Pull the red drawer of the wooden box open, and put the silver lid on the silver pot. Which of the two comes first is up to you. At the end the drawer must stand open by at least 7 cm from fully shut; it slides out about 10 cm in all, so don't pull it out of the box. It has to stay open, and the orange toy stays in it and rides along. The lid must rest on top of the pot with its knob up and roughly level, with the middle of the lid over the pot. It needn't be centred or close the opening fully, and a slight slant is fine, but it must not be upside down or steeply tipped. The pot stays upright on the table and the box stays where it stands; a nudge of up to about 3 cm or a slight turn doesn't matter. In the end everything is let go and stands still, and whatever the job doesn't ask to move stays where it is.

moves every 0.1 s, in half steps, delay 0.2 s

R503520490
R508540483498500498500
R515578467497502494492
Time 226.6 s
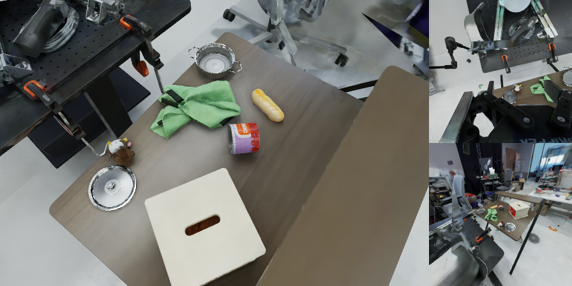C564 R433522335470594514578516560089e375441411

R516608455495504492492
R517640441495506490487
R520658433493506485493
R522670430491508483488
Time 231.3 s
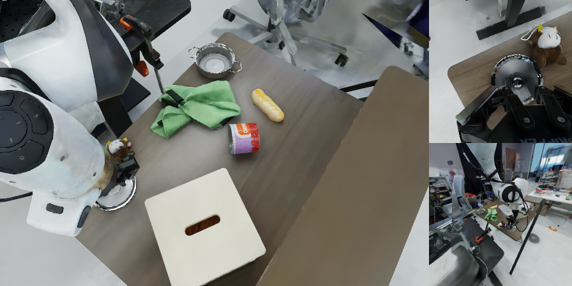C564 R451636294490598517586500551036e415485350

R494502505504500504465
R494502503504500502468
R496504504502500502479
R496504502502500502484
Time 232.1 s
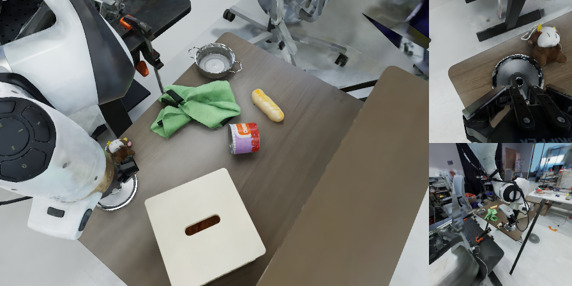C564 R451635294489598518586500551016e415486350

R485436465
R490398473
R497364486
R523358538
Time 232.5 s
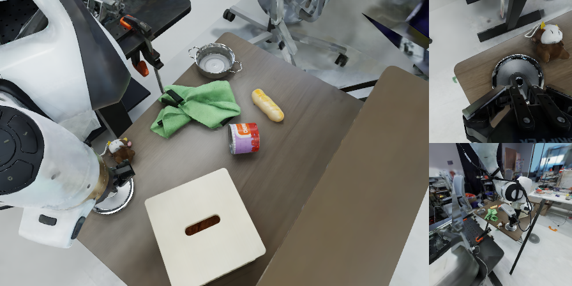C564 R450633291489598519586500551016e414485350

R547366586
R569404636
R582438670
R585462682
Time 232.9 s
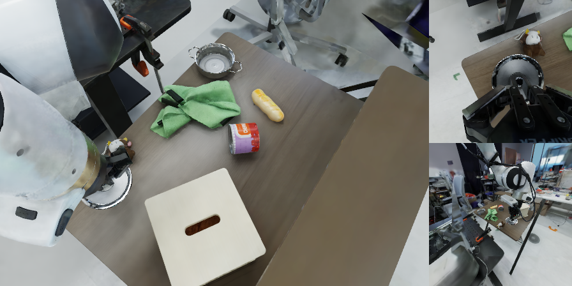C564 R455617293490598519585499552016e413476355

R583472678496506502490
R580476669494506499490
R578474663492508499490
R581472659492508499490
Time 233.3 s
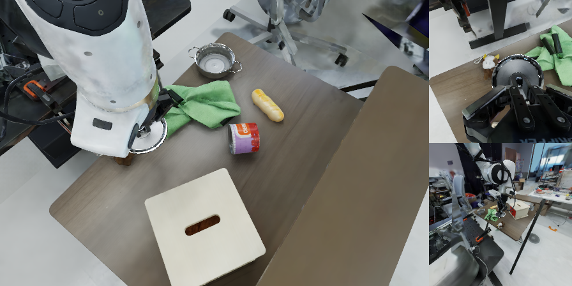C564 R470614318487597521584499554016e417469365

R583472660492508497490
R581472655492508497490
R580474649492508497490
R573480637494508497490
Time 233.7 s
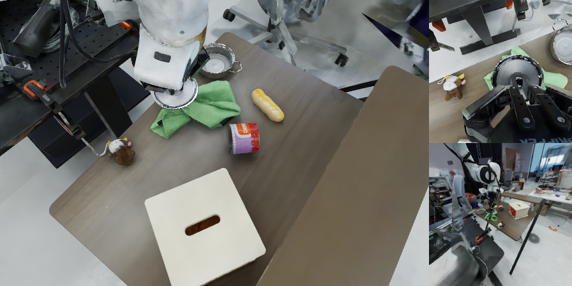C564 R484613343487597521584500554016e422467373

R568488626494508497490
R557508605494508497490
R551528589494508497490
R539546564494508497490
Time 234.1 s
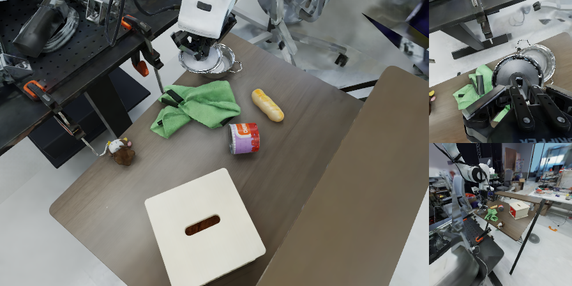C564 R496613364487597520584500554016e426466380

R532558545494508497490
R526556524496508498490
R523548512496506498490
R520536504496506496490
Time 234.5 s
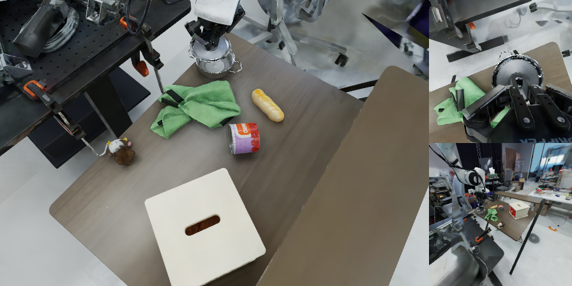C564 R501619375486597520585501553016e431469383

R518526500494506496490
R516518499494506496490
R514512499494506497490
R514506499494506497490
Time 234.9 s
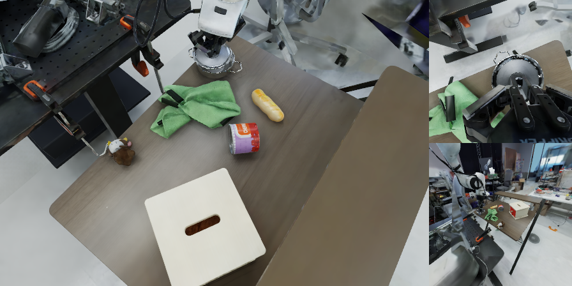C564 R502626376487597520585500553016e435474382

R514504499494506497490
R512500499494504497490
R512498499494504497490
R510496499494504497490
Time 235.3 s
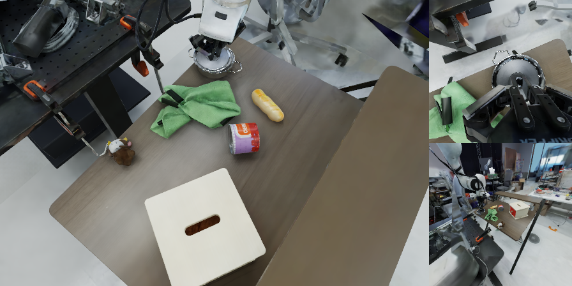C564 R502628377487597521585500553016e436476381

R510496499494504497490
R508496499494504497490
R508496499494504497490
R506496499494504497490
R502496498494504499490
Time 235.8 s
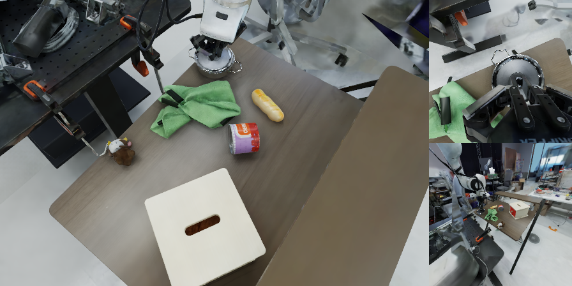C564 R503628377488597520585500552016e436476382

R498496496
R496496496
R494496496
R494496496
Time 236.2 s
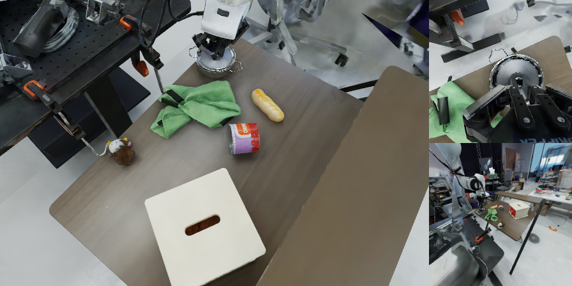C564 R504628377489598519586500551016e437476383

R494496497
R494496499
R494496501
R496496502
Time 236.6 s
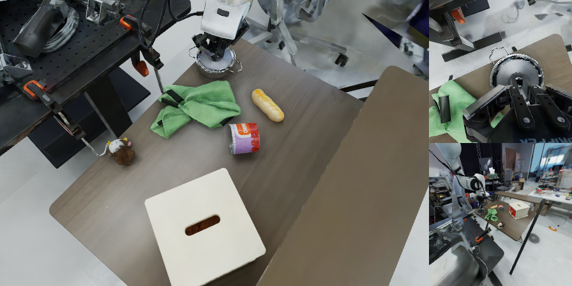C564 R504628376489598518586501551016e437476383

R496496502
R498496502
R500496502
hold
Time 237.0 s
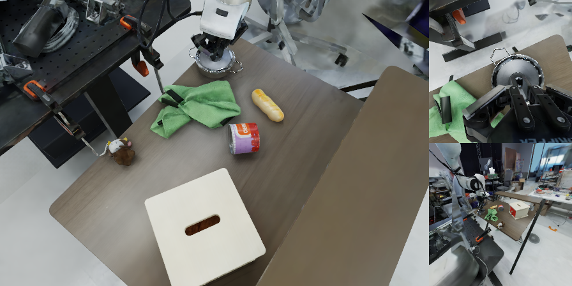C564 R504628376488598518586501551016e436476383

hold
hold
hold
hold
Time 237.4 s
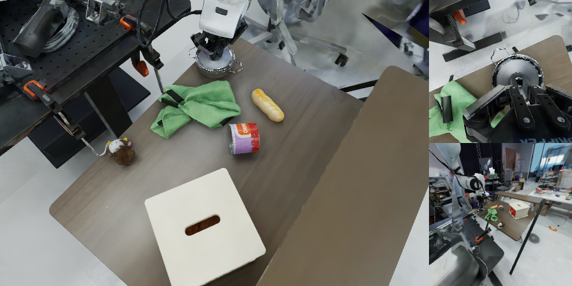C564 R503627376488598518586501551016e436475383

hold
R502502502
R502502502502500500521
R502502500502500500521
R502500500502500500524
R502498500502500500514
R500474496502500500505
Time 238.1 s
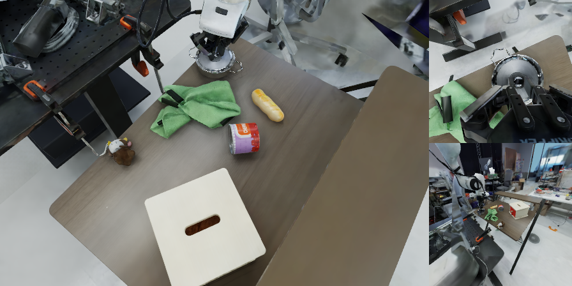C564 R503627376488598518586501551030e436475383

R499448490
R491416463
R479390440
R463402392
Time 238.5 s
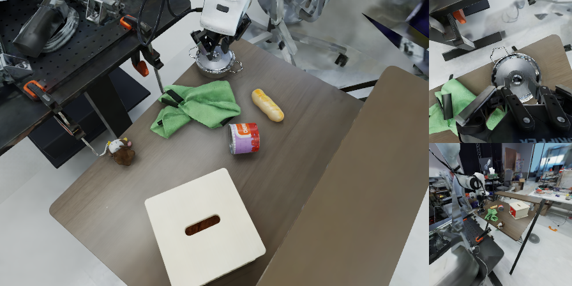C564 R504625375489598517586501551040e435473383

R448424357
R440456330490498495506
R439482318479500488506
R445494319463502481506
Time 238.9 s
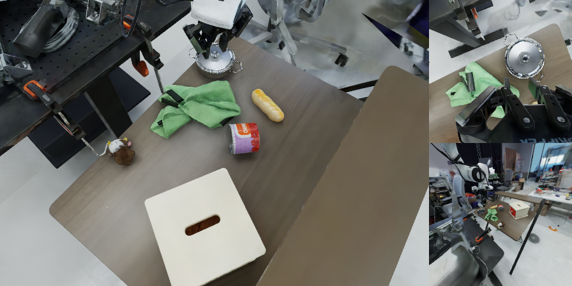C564 R501611360490598516587501549040e428467381

R449500325454504476500
R456502334450504476500
R461504342450506476500
R472508357456508478500
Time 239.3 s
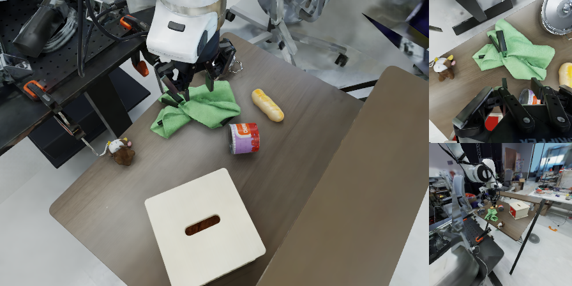C564 R494610331500600498589501545048e423465378

R483516372462506481500
R493524393471504485500
R500530408477504490500
R504528428486502495500
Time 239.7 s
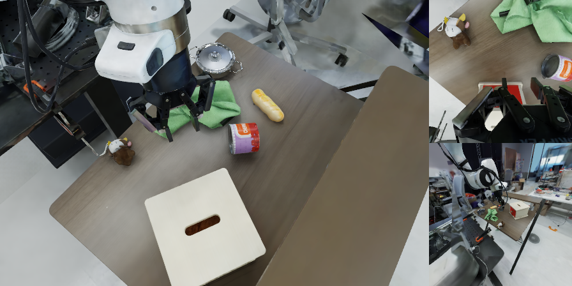C564 R489610309511596476591500541048e424466376

R509524437490500499500
R512520449
R512518455
R507518460
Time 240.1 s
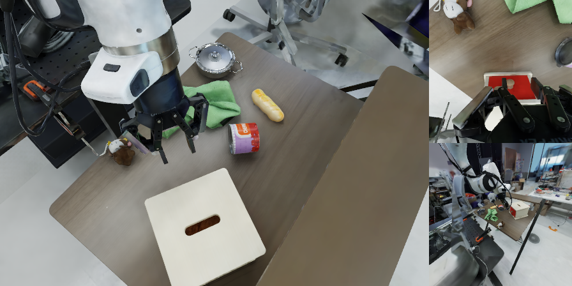C564 R488612300514594469592499540048e426470374

R505518464
R505516470
R506514476
R506514480
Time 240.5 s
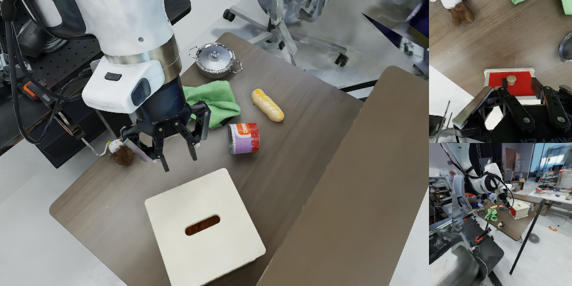C564 R488612297514594468592500539048e427471373

R506514482
R503514484
R503510488
R503506494
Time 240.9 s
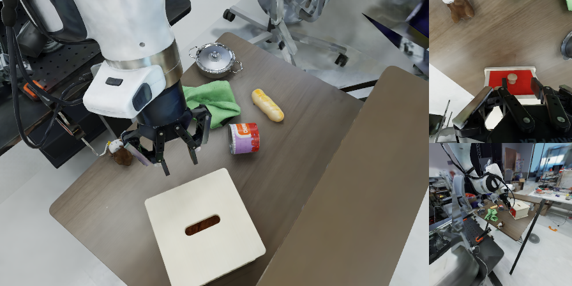C564 R489613295514593467592500539048e427473372

hold
hold
R498496504
R498496504
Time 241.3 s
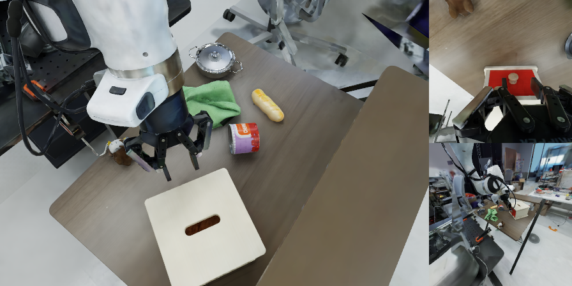C564 R489615294514593467592500540048e428474371

R496496504
R496496504
R496496504
R496496504
R496496504
R498496504
R498496504
R498496504
R498496504
R498498504
R498500504
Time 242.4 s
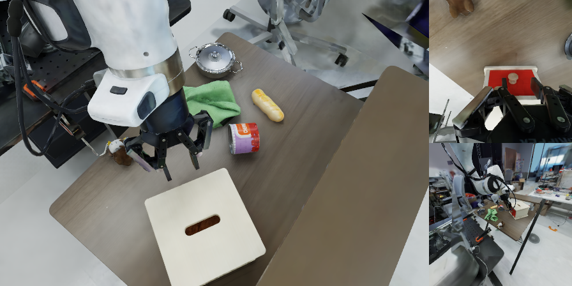C564 R489614294514593467591501541048e428474371

R498500504
hold
hold
hold
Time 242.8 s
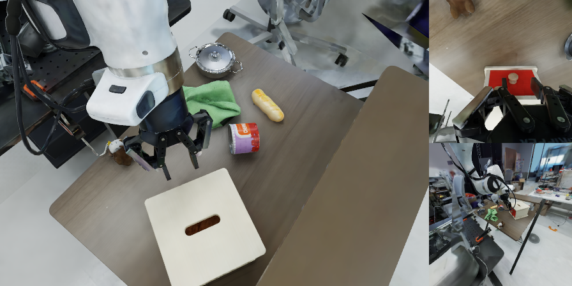C564 R489614294514594467591501540048e428474371

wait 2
R503518488
R506538478
R509556469
R514570459
R520570458
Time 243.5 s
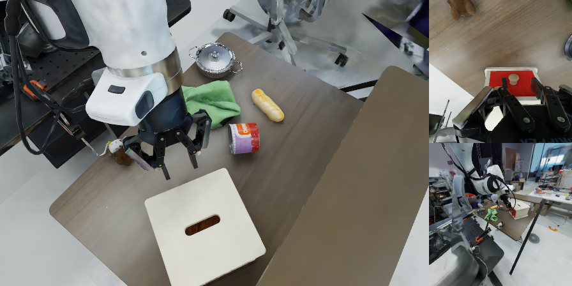C564 R488615294513594468592501540048e428474371

R524564458
R525548466
R522534474
R520524478
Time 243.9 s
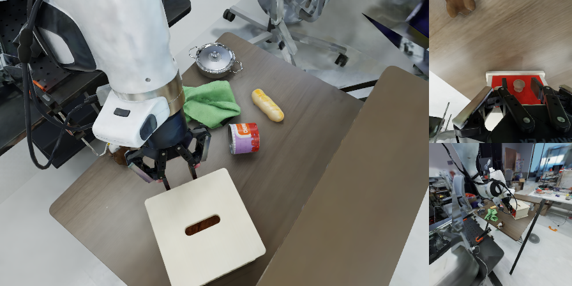C564 R488622291512594469592502540048e430479368

R518518481
R515516483498500496493
R513516483498500496493
R511516485498500498460
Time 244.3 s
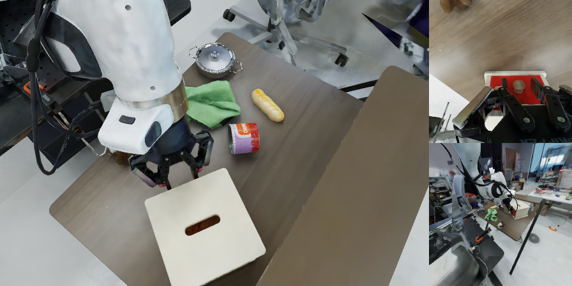C564 R489624290512594469592501540047e431482366

R507514489498500498460
R507510493498500498463
R504504498500500500473
R500502500500500500476
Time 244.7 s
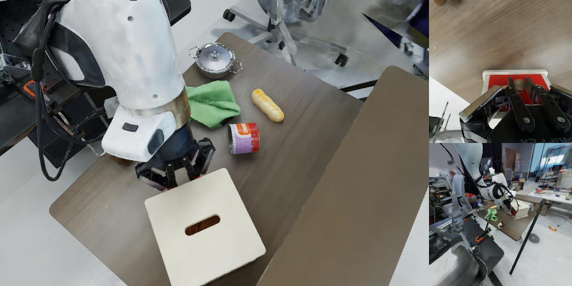C564 R490625289513594468592501540025e431484365

R500502502500500500476
R495500510500500500476
R492500517
R485498533
R478496548
R468494572
R460494591
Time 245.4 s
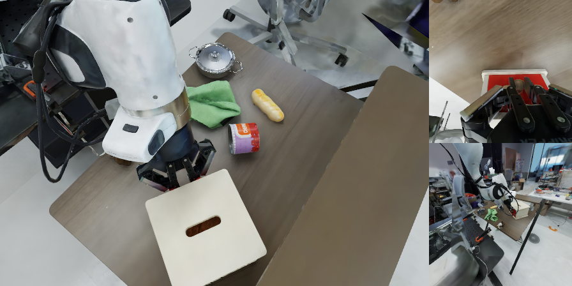C564 R491625288515593467592500540023e431484366

R455494601
R453494604504502504490
R456494595504504504490
R458494587504504504490
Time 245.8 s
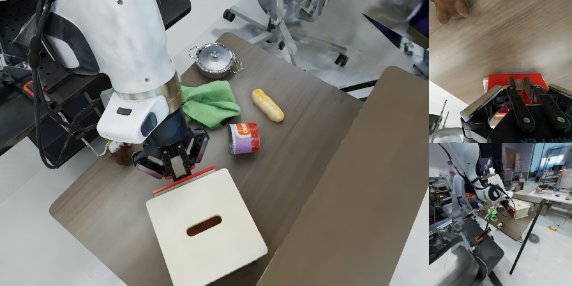C564 R488625295516593466591500542023e433482369

R466494573504504502490
R469494562504504502490
R473494552504504502490
R476494544504504502490
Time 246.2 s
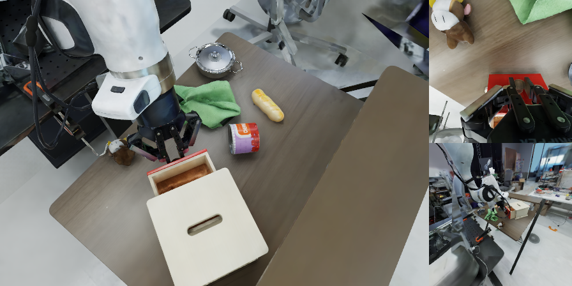C564 R485625303516593466591500542023e434479374

R481494538504504502490
R481492535504504502490
R483492533504504502490
R483492531504504502490
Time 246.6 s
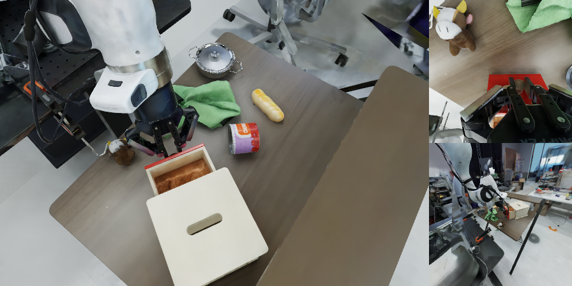C564 R484626305516593466591500542023e434478375

R483492531504506502490
R486492527504504502490
R486494521504504502490
R489494517
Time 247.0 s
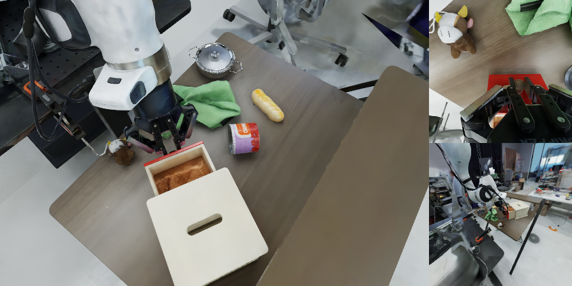C564 R483625307515593467591500542023e434478375

R489494515
R491494509
R494494503
R496494498
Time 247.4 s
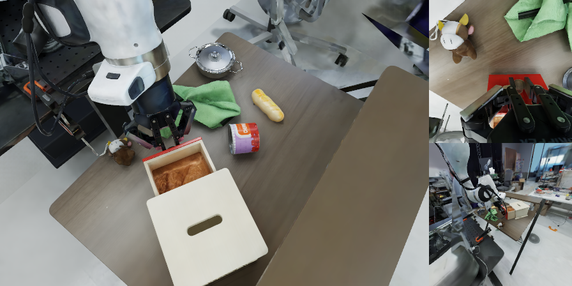C564 R482625309515593468591500541023e434477376

R497494494
R497494492
R499494492
R499494492
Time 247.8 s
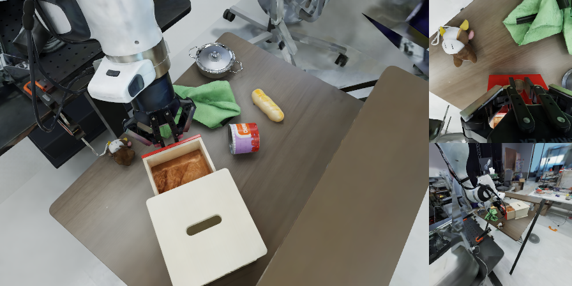C564 R482625310514594468592500540023e433476377

R503494494
R503496494
R504496496
R504496496
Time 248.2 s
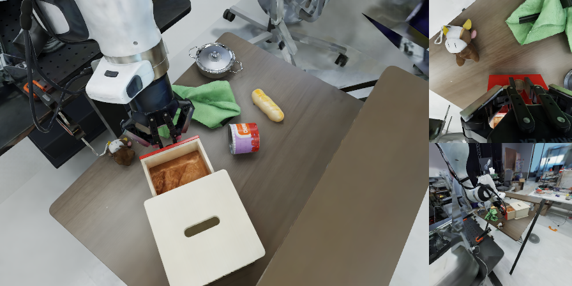C564 R481625309513594468592501540023e433476377

R504496496
R504496496
R504498498
R504498498
R504498498
R504500498
R504500500498500500526
R502500502498500500526
R502498502498500500526
R502500504500500500517
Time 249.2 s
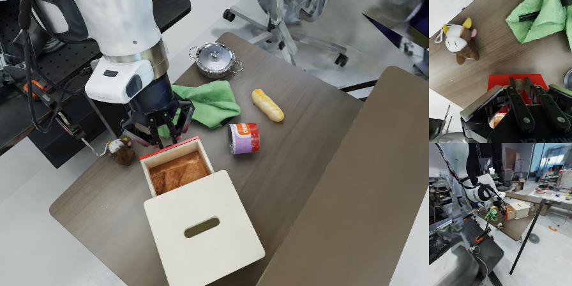C564 R481624309513594468592500540028e433475377

R497486512500500500508
R492470519
R485446529509498507500
R479426538517498511500
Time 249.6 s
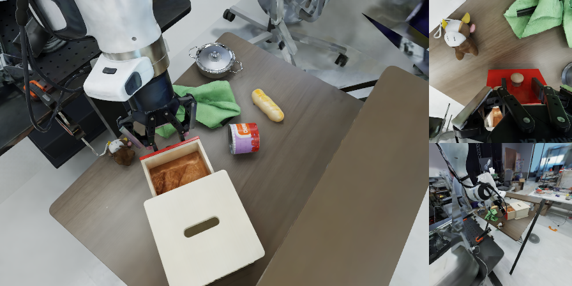C564 R482622308515593467592499540049e432474377

R478422540523498514500
R479424538525498512500
R479442534521496510500
R479462532517496508500
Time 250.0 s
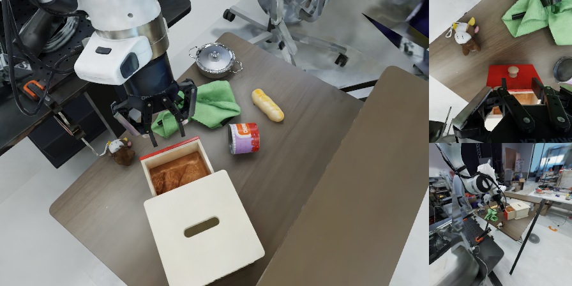C564 R482612310511596473592500539049e425466379

R483482531514498505500
R487496529512498505500
R492504527510498503500
R494506526510498503500
